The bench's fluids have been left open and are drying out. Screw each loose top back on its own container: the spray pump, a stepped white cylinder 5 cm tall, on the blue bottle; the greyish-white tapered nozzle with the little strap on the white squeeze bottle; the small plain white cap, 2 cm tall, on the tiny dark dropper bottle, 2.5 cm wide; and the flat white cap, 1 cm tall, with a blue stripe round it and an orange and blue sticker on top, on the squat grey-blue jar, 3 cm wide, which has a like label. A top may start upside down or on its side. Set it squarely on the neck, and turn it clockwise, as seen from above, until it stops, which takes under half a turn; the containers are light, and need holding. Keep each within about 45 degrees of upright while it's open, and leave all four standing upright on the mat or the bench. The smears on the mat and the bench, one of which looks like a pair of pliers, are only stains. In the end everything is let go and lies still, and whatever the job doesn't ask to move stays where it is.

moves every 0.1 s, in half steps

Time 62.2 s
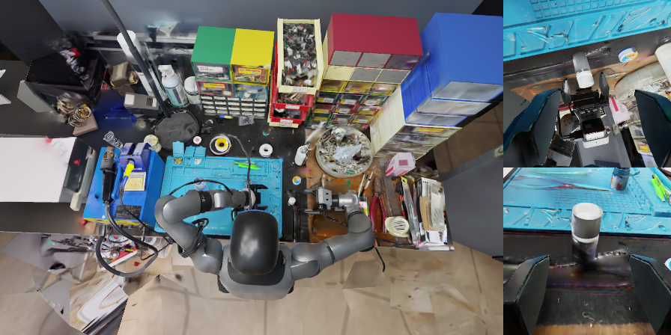C569 R543741310406533505502492600059e581699275 L513726309565572525489477597057e448668285

R512498517529482461500 L476508497436428461500
R514496520529482461500 L478508498436430459500e446552496
R512498517528480463500 L480508498434432456500e445558492
R512498517528480463500 L484504496434438456500
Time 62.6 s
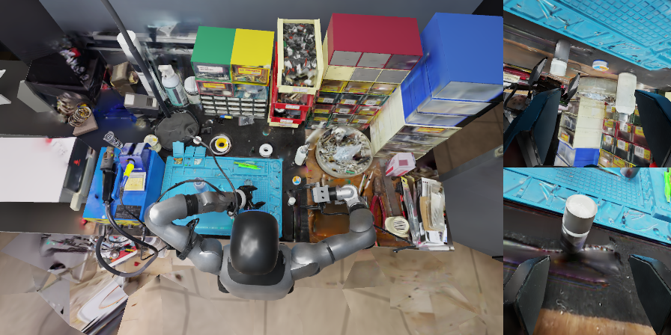C569 R544741313414551500486476596059e580695277 L508728310570565530446520582057e438676283

R510496519528478465500 L489502495433442454500
R510492521528476465500 L488500499431442450500
R507492523526474467500 L486506500427444448500
R505492525526472467500 L488504499427448448500e472544481
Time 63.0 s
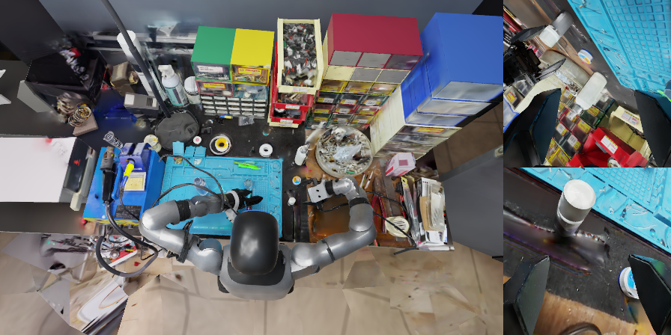C569 R545740316426567497466467588059e579691278 L505729311576557532435563542057e433683279

R503492525524468468500 L490506501425452447500e476540481
R502492522524468468500 L492500501426454445500
R501490524522466468500 L494496503428458446500
R501490524522466468500 L494500503424458445500
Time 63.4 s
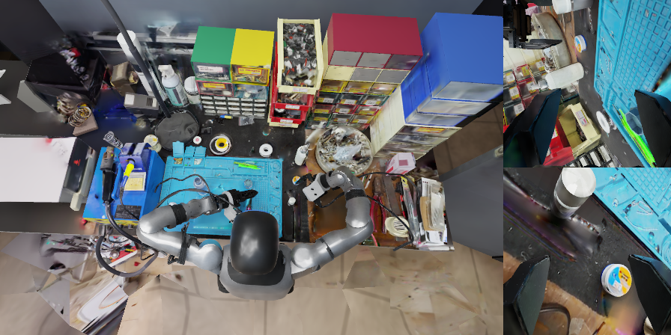C569 R545739319441580492443465574059e576690282 L503731312582547533453588491057e430689277

R499490524519464470500e483502526 L492506503420458445500
R501490524519464470500e481502526 L492506503420456445500
R499486528519462472500 L489506505420454443500
R501486528519462470500 L489506507422454443500
